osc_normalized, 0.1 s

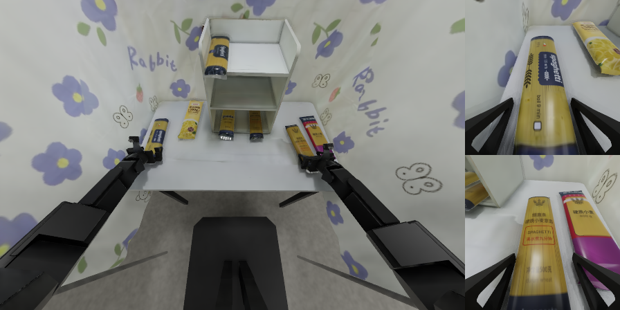R 540 -362 28, 86 12 -50, 14 -99 1, 94. L 582 435 20, 87 2 -50, 2 -100 0, 95. Base. Camera 218 26 587, 50 -1 -87, -1 -100 1

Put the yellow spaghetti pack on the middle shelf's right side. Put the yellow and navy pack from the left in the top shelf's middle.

[0.000, -0.017, -0.004, -0.013, 0.026, -0.007, -0.79, 0.000, 0.000, 0.000, 0.000, 0.000, 0.000, -0.92, 0.000, 0.000, 0.000]
